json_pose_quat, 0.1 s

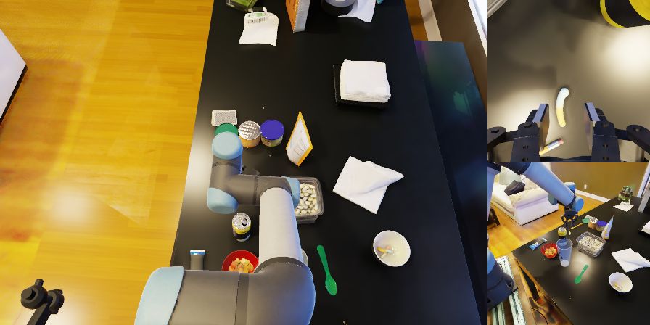R 618 90 110, 0 1 -100, -77 63 0, 30. Camera 199 46 1116, 46 0 -89, 0 -100 0
{"arm": {"position": [0.618, 0.090, 0.110], "rotation": [0.002, -0.429, 0.903, 0.002], "gripper": 0.030}}

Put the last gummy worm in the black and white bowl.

{"arm": {"position": [0.643, 0.106, 0.060], "rotation": [0.002, -0.409, 0.913, 0.001]}}
